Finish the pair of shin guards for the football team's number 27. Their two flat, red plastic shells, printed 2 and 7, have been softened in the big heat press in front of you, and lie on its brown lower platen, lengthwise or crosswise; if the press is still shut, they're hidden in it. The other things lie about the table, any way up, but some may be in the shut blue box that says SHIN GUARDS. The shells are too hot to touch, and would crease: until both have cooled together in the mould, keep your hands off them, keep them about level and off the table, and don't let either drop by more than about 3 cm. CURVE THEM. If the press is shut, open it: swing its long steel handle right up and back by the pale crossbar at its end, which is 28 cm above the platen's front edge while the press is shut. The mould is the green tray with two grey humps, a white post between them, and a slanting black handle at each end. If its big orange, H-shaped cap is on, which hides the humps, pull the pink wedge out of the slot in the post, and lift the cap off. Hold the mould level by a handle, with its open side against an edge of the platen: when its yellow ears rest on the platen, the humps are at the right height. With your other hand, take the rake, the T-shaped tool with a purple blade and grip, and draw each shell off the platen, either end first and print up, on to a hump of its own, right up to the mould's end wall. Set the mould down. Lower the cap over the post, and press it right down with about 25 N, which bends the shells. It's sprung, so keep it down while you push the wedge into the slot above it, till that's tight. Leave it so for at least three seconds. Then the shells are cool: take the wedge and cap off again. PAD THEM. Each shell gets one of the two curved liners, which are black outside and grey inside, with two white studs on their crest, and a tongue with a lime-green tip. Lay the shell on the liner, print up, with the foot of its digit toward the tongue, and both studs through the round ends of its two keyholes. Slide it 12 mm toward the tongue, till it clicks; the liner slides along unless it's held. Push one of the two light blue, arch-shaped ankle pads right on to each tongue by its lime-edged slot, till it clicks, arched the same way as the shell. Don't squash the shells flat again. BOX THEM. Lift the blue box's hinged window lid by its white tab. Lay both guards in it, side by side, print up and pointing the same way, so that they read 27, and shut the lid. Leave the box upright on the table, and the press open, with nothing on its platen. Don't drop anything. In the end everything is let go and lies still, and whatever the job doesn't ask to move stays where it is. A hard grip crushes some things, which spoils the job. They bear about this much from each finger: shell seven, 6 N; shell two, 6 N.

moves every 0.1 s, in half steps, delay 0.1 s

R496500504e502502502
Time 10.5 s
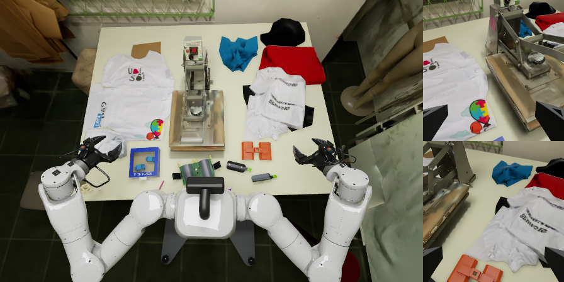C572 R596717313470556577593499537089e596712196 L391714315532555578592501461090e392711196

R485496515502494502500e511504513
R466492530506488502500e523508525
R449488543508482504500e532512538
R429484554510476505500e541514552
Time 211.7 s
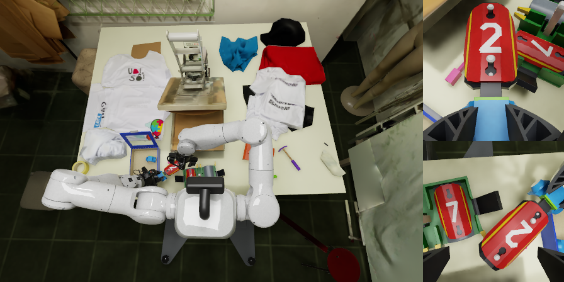C572 R455785304475594479404473492077e541687315 L425804292545582535561500421030e379672259

R504502502527398522500
R504500502527398522500
R504500500527398522500
R502500500525398521500
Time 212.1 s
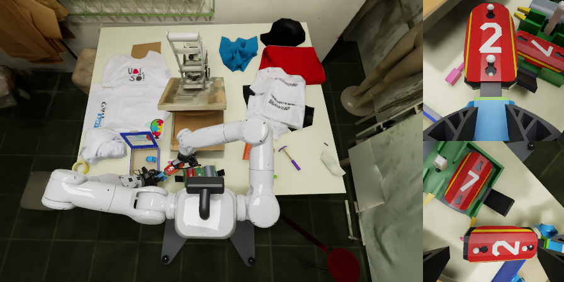C572 R455785305476595480444470423077e543689316 L425804292545582535561500421030e379672259

R500500498525396523500
R500498500515436515500
R502500502508470506500
Re496484498
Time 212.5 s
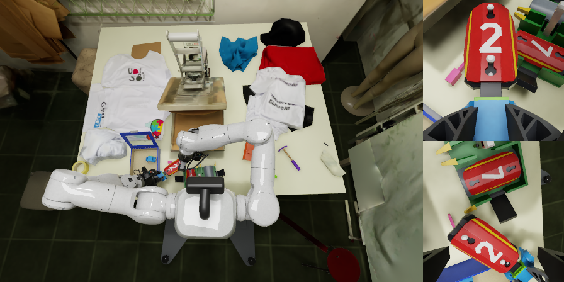C572 R455785304477595479486476404077e546696317 L425804292545582535561500421030e379672259

Re492478498
R504500506
hold
hold
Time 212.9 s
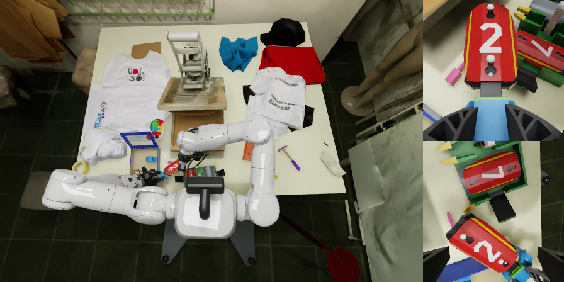C572 R455785305476595479486476404077e546695317 L425804292545582535561500421030e379672259

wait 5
R508504504502500498500e502500500
R529518520506498494500e510496499
R564536540513498489500e522492497
R599552556519498483500e536488496
R631560563521496477500e546484493
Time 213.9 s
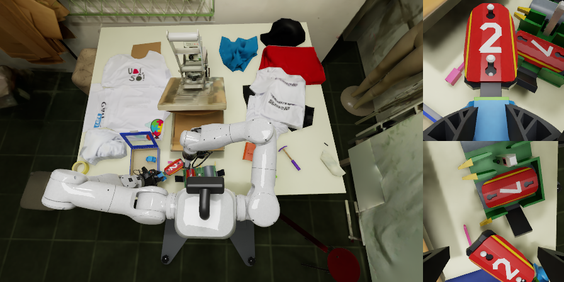C572 R467791312483598488486486402077e550693316 L425804292545582535561500421030e379672259

R658564567524496473500e553480489
R683562564524496469500e561478485
R703556553520494467500e567478480
R714548538516492467500e572478474
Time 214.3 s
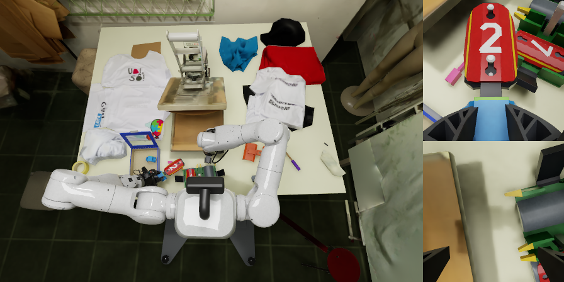C572 R502804326504600505490505401077e562689313 L425804292545582535561500421030e379672259

R717540516514490467500e574480470
R713534490508490468500e576482464
R700526463502490472500e576484458
R684522442497492478500e575486454
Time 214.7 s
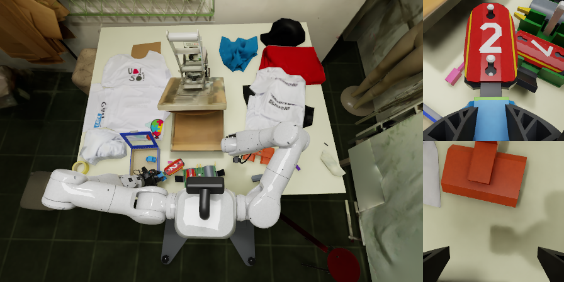C572 R545810327526596514502514401077e577685306 L425804292545582535561500421030e379672259

R659518421493492482500e571490452
R633516407491492485500e565494450
R604514400488492491500e559498451
R576514396486492497500e553500451
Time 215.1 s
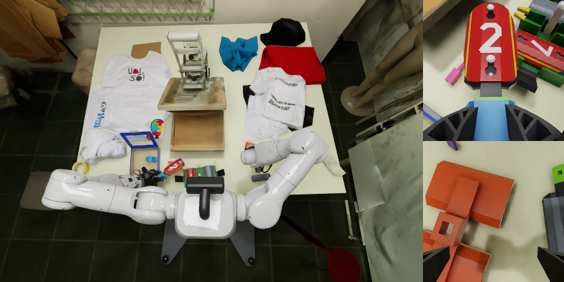C572 R573814311535593512510509401077e589684297 L425804292545582535561500421030e379672259

R554512401488494499500e547504455
R535510412490496501500e538504462
R518508427490496503500e530504468
R507506444492496504500e521504475
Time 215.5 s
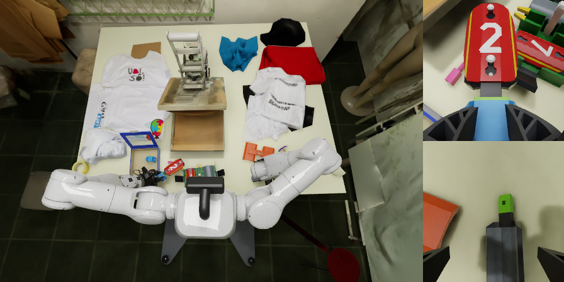C572 R581816294534594507515502401077e597684290 L425804292545582535561500421030e379672259

R502502466e513502485
R501500484e504500494
hold
hold
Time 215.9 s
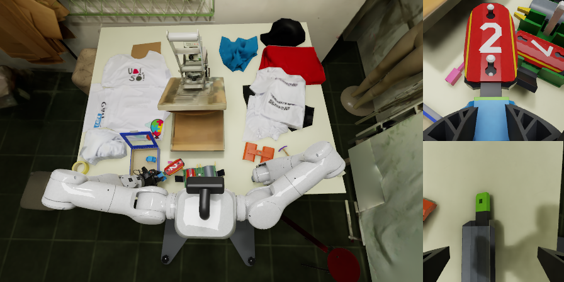C572 R582816289533594505516500401077e599685287 L425804292545582535561500421030e379672259

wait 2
L494500502500496500490e500500498
L477502513500486502490e500498494
L453504525498472504490e499498490
L430506534496458506490e499496484
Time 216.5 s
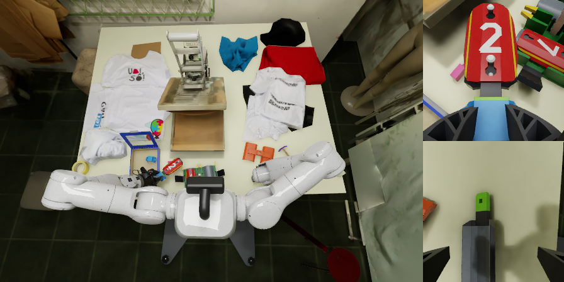C572 R581816289533594505516500401077e599685287 L420805294541583538569500427030e379672257

L414506537496450508490e499498480
L404506535496444506490e497498478
L398504528496440506490e497500476
L399504520496440504490e497500474
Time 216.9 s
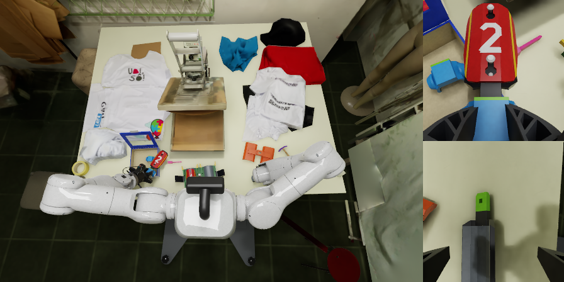C572 R581816289533594505516500401077e599685287 L401806300519587546592501461030e379671254

L407500513496442502490e497500476
L416500503496446502490e499500478
L430500500498456500490e499502482
L448500499498466500490e499502486
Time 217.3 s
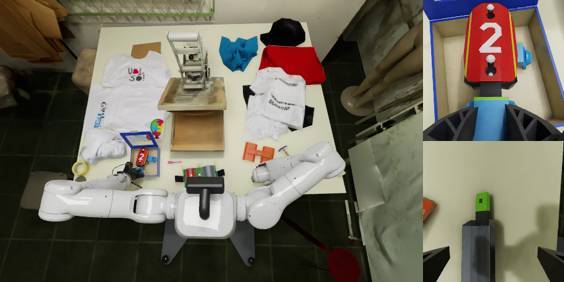C572 R581816289533594505516500401077e599685287 L384807301501588547600500498030e379671250

L470500498500480500490e499502490
L488498501502492500490e498502496
L496500502
L498500504
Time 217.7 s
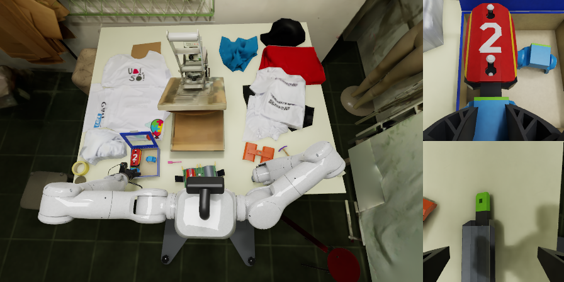C572 R581816289533594505516500401077e599685287 L381807300497588546600500507030e378672248

hold
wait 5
R500508500502500500460 L500510500
R502516502506500500460 L500522500
R502520498506500502462 L502530496502502498490
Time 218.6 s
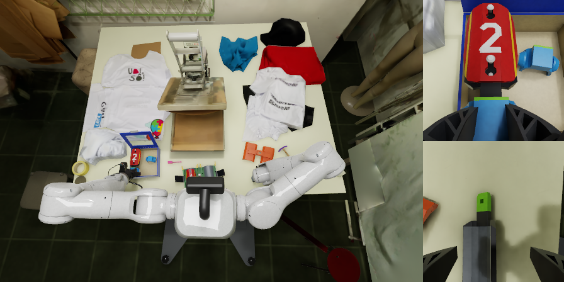C572 R582817290533594508516502401045e600686288 L380809301496588547600500508030e377674248

R502520498506500502481e497516512 L504532496
R502520496506500500492e493518518 L502534492502500500490
R504520496504500498500 L504534494
R502516496504500500500 L505528490
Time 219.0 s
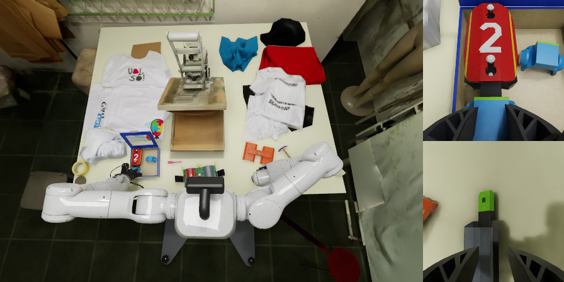C572 R582821290532594512516507402026e600690289 L380815301496587550600500507030e375680249

R502516500 L502526494502500498490
R506518498e485510523 L500528494
R506522502e478510531 L503534490502500500490
R508522502 L502532494504500500490
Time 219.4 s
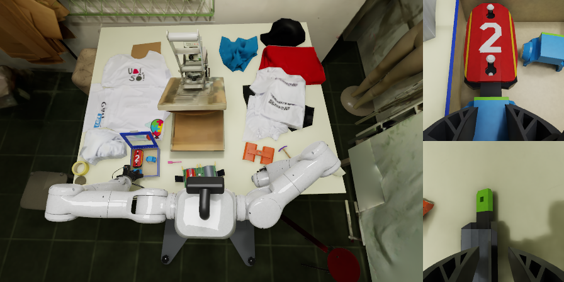C572 R583825290532594513516509402026e599693291 L380820301496585552600500507030e373686249

R508522502 L502534492504500500490
R506522502 L502534492
R504516502e483512521 L503526490500502500490
R500508502e483504519 L502512494
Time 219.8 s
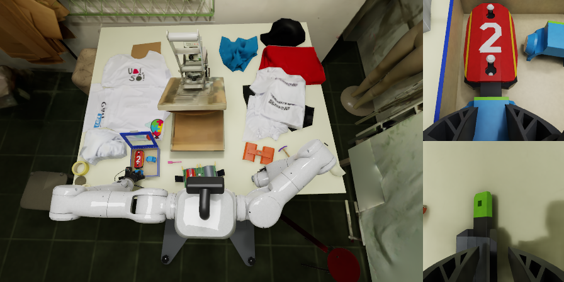C572 R584828290531594513516509402026e598695293 L381825301496584554600500507030e371692249

L500506494
R502502498500500500474 L500502496500500500514
R500502498500500500474 L500502496500500500514
R500502496500500500487 L500502494498500500512
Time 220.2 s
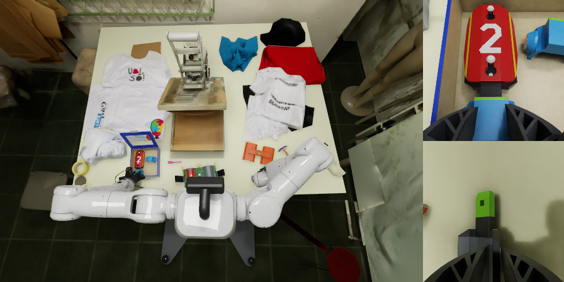C572 R584828291532594514517509402006e596695295 L380826301496584555600500507041e371693249

R500502498500500500495 L502504492
R500502498500500500495 L500502494
R500502498500500500495
hold
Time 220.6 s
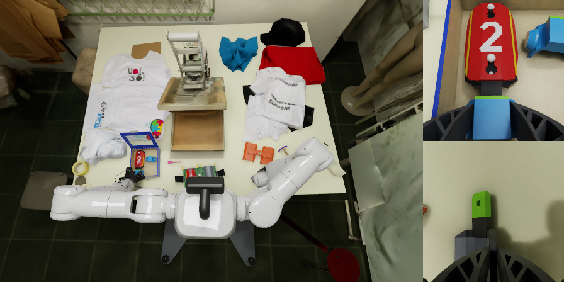C572 R584829291532594514517509402006e595691294 L380826300496584554600500507042e372689249

R500460508498504504495 L503466484494500500500
R501420520496506506495 L504432470488500499500
R501410526491508512495e463372478 L499414484478502499500
R501422510485514519495e462380466 L498414500472504498500
R508426506485516519495 L504416530496512502500
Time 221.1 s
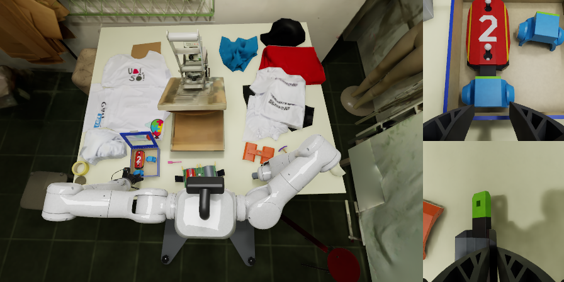C572 R583814292522597503509501400006e591675290 L382812295499592539600499506042e376676249

R508428506485518519495 L514428537516520505500
R506452506489512513495 L513462519510512503500
R509474511498506506495 L504486506
R504486502498504504495 L500496504
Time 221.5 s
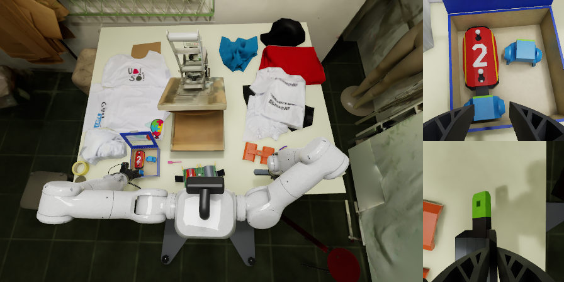C572 R583804293511599494500494400006e587662283 L384804299500590544600500498042e381667249

R502488502 L502498504
R502490504498502502495 L500498504
R500490502 L500498504
R502492504498502502495
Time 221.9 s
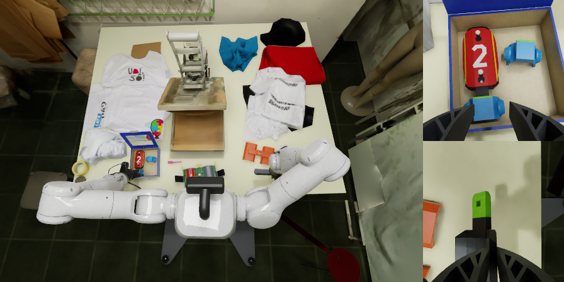C572 R584802293510599492499492400006e587660281 L384804299501590545600500498042e381667248

R500492502
R502492502498502502495
R502492502498502504495
R502492502
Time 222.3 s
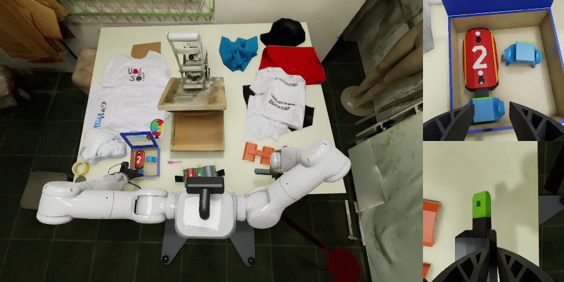C572 R583800293507599490498490401006e586659280 L384803299501589545600500498042e381667248

R502492502500502502495
R500492500498502502495
R502492502498502502495
R502492504498502502495
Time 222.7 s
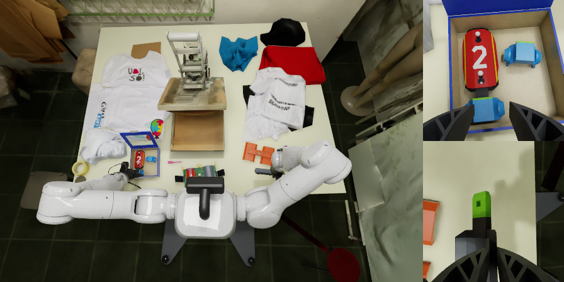C572 R583799292506599488497489401006e586658279 L384803299501589545600500498042e381667248

R502492502498502502495
R500494502
R500496502
hold
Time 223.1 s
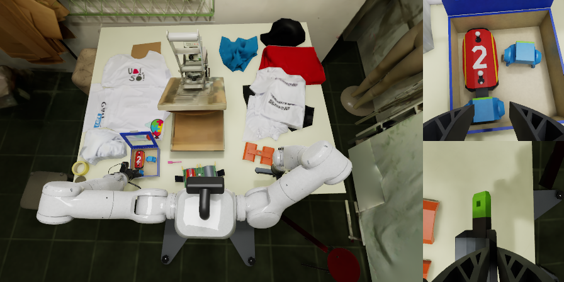C572 R584798293505599487496488401006e586657279 L384803299501589545600500498042e380668249

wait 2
L515512517506506500500e489518509
L551538557516514501500e468562526
L584558579522514497500e454600533
L581548563521508491500e463590524
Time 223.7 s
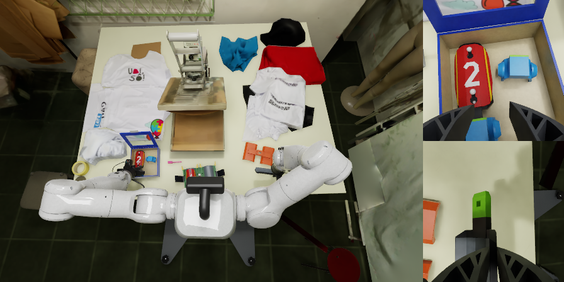C572 R584798293505599487496488401006e586657278 L391809310503584554600503491042e377675251

L543526522508502492500e483546509
L510512499
L500504496
L500504496
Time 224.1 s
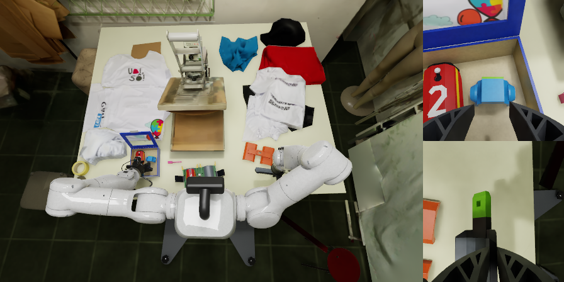C572 R584798293505599487496488401006e586657278 L397812313506582557599500490042e374684253

L500502498
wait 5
L502510506
L503520512
L505526516
L505526516
L505524516
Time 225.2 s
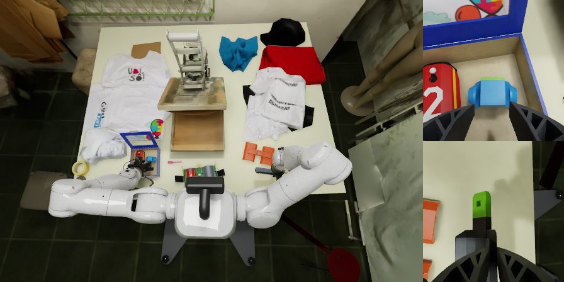C572 R584798293505599487496488401006e586657278 L397816316506582557599500490042e372689253

L505524518
L503514512
L503514512
L501520514
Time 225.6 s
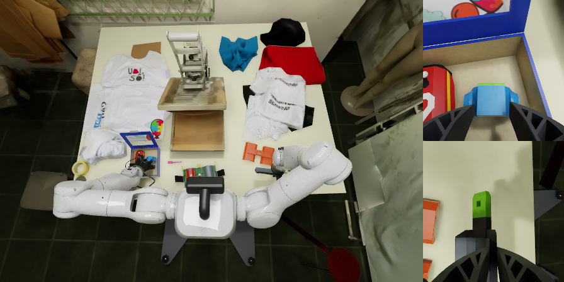C572 R584798293505599487496488401006e586657278 L398820319506582557599500490042e371695252

L503524516
L503524518500498500500
L503524518
L505522520
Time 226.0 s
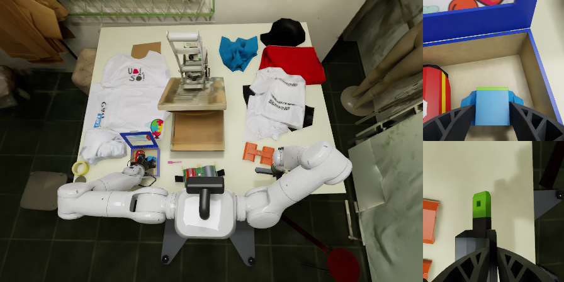C572 R584798293505599487496488401006e586657278 L398825321505582556600500491042e370701251

L503512516
L502502508
hold
L500500500500500500460
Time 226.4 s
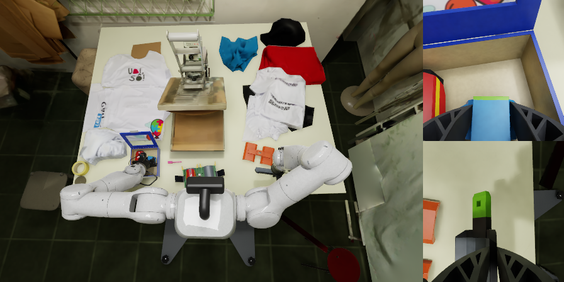C572 R584798293505599487496488401006e586657278 L398827323505582557600500491042e370705250

L500500500500500500460
L500500500500500500468
L500500498500500500469
L500500498500500500469
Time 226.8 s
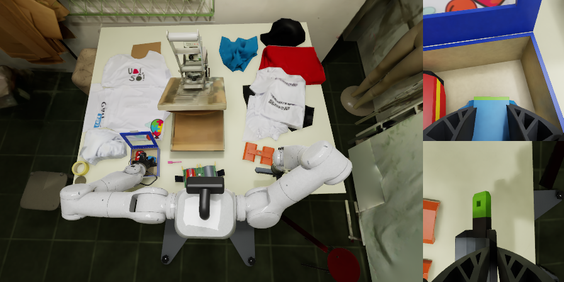C572 R584798293505599487496488401006e586657278 L398826324505582557600500491031e370704251

hold
L500462498
L500424498
L498402504502504498490
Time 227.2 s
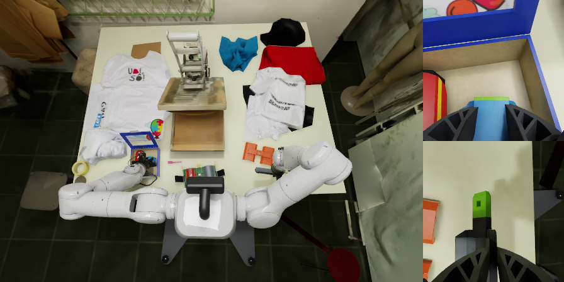C572 R584798293505599487496488401006e586657278 L399820323505582557600499491030e371697251

L498404502502508492490
L496422502503514486490
L494438504503518480490
L490448503503518478490
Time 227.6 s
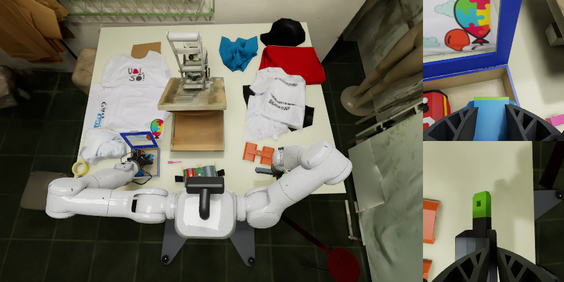C572 R584798293505599487496488401006e586657278 L400804323521580556597487482030e375680252

L490450505505518480490
L490470505505510490490
L490488503
L498496502
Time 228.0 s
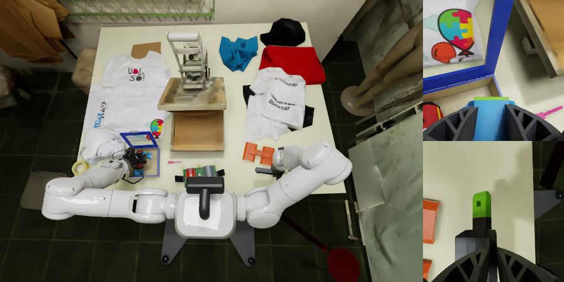C572 R584798293505599487496488401006e586657278 L399799323532577556594479474030e377676252

L500496502
L500496502
L500496502
hold
hold
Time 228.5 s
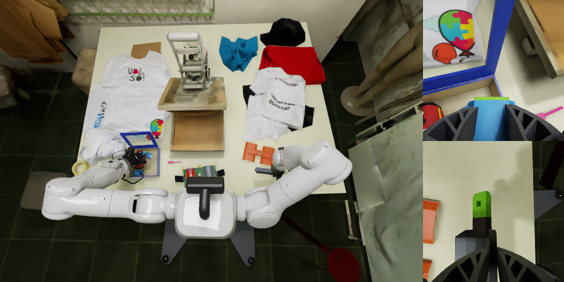C572 R584798293505599487496488401006e586657278 L399798323532576556594480474030e376677252

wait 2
L537504492501508490490e494512500
L624508469500528468490e484540497
L716502436501548444490e472574494
L753476410504556432490e470594494
L726456404506552436490e478590495
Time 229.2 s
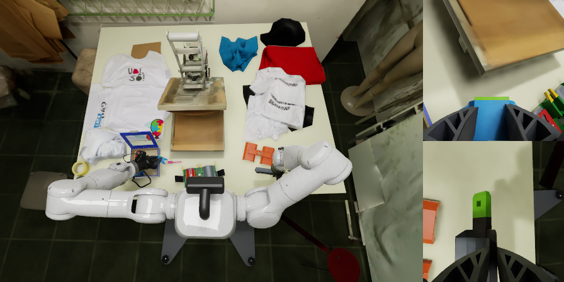C572 R584798293505599487496488401006e586657278 L435797311570558541571452448030e373686251

L646458432506536456490e486566497
L562480471503516480490e494532500
L514496495
hold
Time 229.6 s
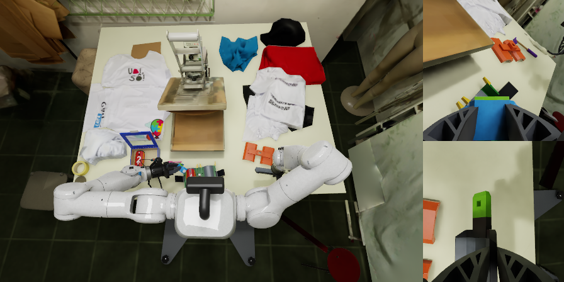C572 R584798293505599487496488401006e586657278 L453791303586542530551442436030e371695250

hold
hold
R494502500500502502495e504504500
R476508497496508508495e506510506
R446516493491516518495e511520517
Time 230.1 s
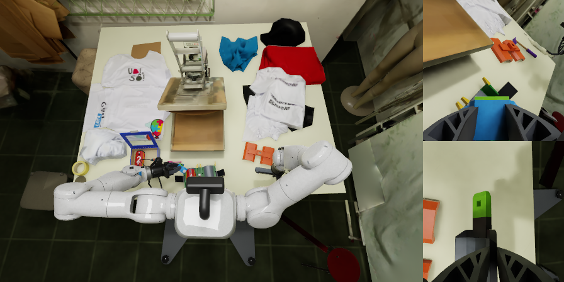C572 R582798292502599486493486401006e586659279 L453791303586542530551442437030e371695250

R420520492485520523495e515530525
R398520490480524529495e518540529
R380514495480530537495e520546529
R366506498478534541495e520550529
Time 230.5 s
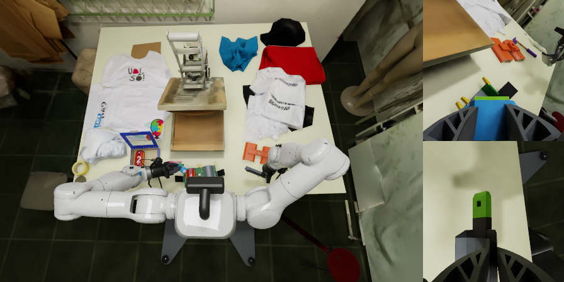C572 R561801290478594475479471407006e589665284 L453791303586542530551442437030e371695250

R359496506478536543495e521554527
R359484516477536545495e521556525
R368472525477536545495e521556519
R382464535480534543495e519552515
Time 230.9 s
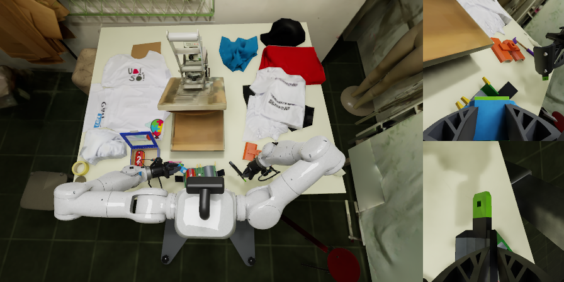C572 R533798293443577471469447421006e593675289 L453791303586542530551442437030e371695250

R398462538484530539495e517548511
R422464538486526533495e514540507
R444470531491522526495e512530505
R469482522495514516495e508518502
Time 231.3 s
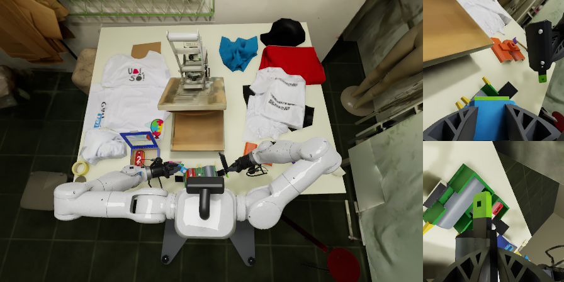C572 R516790301421558478469432433006e596683291 L453791303586542530551442437030e371695250

R488494507498504506495e504510500
hold
hold
hold
